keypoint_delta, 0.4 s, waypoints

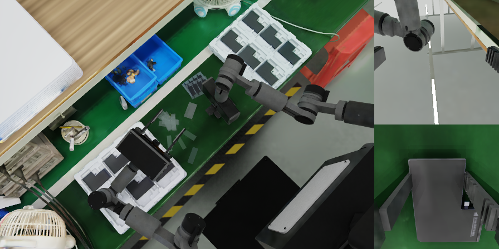R 120 1169 352, 4 100 3, -58 0 81, 43. L -49 936 247, 64 -26 72, -76 -7 65, 86. Camera 1187, 0 97 25, 100 0 0

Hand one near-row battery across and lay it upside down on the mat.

R500503501508499488493500508 L500500500504501497497500503
